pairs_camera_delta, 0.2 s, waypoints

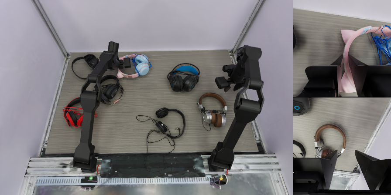R 438 -40 966, 2 60 80, 99 -14 8, 45. L -186 -200 1192, 5 0 100, 99 -12 -5, 10. Camera 960, -2 -51 -86

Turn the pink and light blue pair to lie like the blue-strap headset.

R: position x=+0 y=+0 z=+0 rotation rx=+0.0 ry=-0.1 rz=-0.4 grip=+1 | L: position x=+1 y=-1 z=-1 rotation rx=+0.7 ry=+0.4 rz=+0.1 grip=-10
